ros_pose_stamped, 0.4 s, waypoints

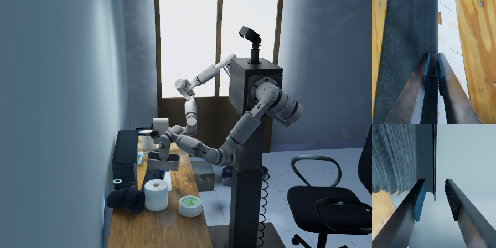R 595 -282 162, 99 -12 0, 0 1 100, 27. L 471 34 25, 4 -51 -86, -99 10 -11, 8. Camera 523 1713 928, -10 -93 -34, -99 11 0
right_pose: {position: {x: 0.5952, y: -0.2820, z: 0.1618}, orientation: {x: 0.528, y: 0.471, z: 0.467, w: 0.531}}
right_gripper: {position: 0.0273}
left_pose: {position: {x: 0.4712, y: 0.0337, z: 0.0245}, orientation: {x: 0.637, y: -0.723, z: 0.213, w: 0.159}}
left_gripper: {position: 0.0081}

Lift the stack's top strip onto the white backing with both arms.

right_gripper: {position: 0.0267}
left_pose: {position: {x: 0.4643, y: 0.0334, z: 0.0474}, orientation: {x: 0.637, y: -0.724, z: 0.213, w: 0.159}}
left_gripper: {position: 0.0000}
